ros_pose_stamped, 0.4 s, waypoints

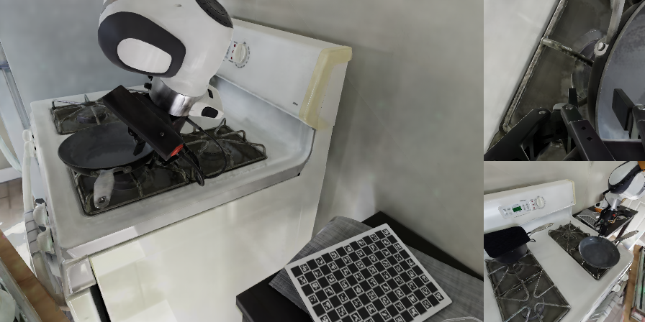R 368 37 103, -12 49 -86, -20 84 51, 39. Camera 67 -468 447, 66 53 -53, 65 -76 3
pose: {position: {x: 0.3677, y: 0.0371, z: 0.1027}, orientation: {x: 0.113, y: -0.958, z: -0.261, w: 0.030}}
gripper: {position: 0.0389}

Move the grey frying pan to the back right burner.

pose: {position: {x: 0.3638, y: 0.0417, z: 0.0967}, orientation: {x: 0.118, y: -0.958, z: -0.258, w: 0.030}}
gripper: {position: 0.0000}
